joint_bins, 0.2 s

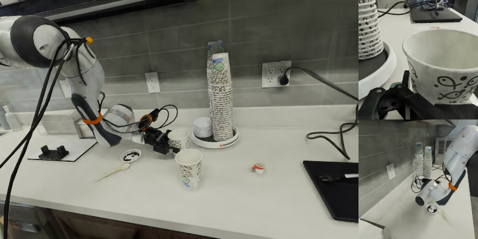R joints 12 52 7 -99 -89 99 -28, 650 -43 60, 33 -91 -24, -94 -34 1, 79. Camera 174 -490 463, 67 63 -40, 64 -76 -12

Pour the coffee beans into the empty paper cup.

127 117 129 121 129 127 124 232
